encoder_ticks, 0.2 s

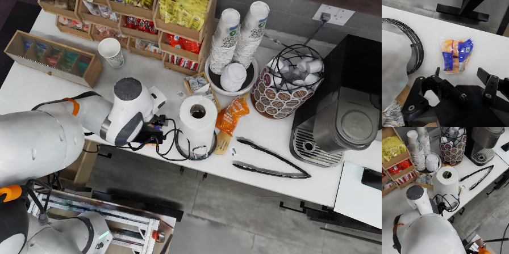R joints -17 4 1 -150 1 155 -27, 419 -121 266, 0 0 -100, -17 99 0, 88. Camera 199 -334 1177, 27 6 -96, 23 -97 0
1858,2090,2055,342,2057,3810,1743,88

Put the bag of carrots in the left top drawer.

1859,2158,2056,344,2058,3876,1743,88
